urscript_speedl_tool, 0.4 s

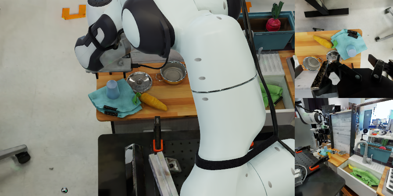R -120 1068 804, 2 100 -1, -100 2 -3, 84. Camera 1207, 0 83 56, 100 0 0

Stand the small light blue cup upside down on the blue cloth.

speedl(in_tool([-0.001, -0.001, 0.000, 0.00, 0.00, 0.00]), a=5)
rq_move(0)
